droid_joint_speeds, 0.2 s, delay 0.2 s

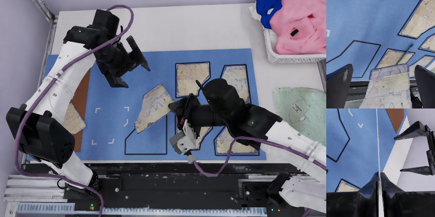R joints 49 75 56 -16 -29 -90, 227 29 210, 9 86 -50, 39 43 81, 2. L joints -15 105 97 -66 11 -47, 360 153 164, 21 -27 -94, 48 -81 34, 88. Camera 4 6 849, 33 7 -94, 3 -100 -7

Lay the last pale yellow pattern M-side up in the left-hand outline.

[0.08, 0.06, -0.01, 0.10, 0.08, -0.27, 1.00, 0.00, 0.00, 0.00, 0.00, 0.00, 0.00, 0.00]
